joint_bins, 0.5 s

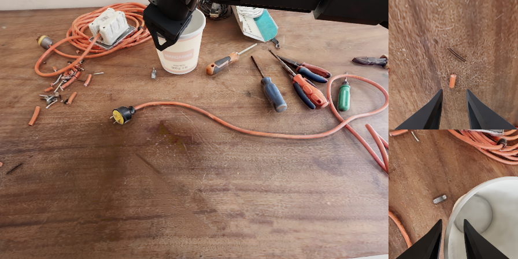R joints -88 11 90 -89 -83 -12 65, 590 95 97, 25 35 -90, 91 -41 9, 28. L joints 58 -94 -67 113 56 -72 -56, 331 427 32, 1 0 -100, -100 9 -1, 32. Torso joints 140. Base. Camera 219 26 340, 50 -1 -87, 0 -100 0

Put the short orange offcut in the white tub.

119 128 124 128 121 128 137 77 128 128 128 128 128 128 128 80 128 128 128 128
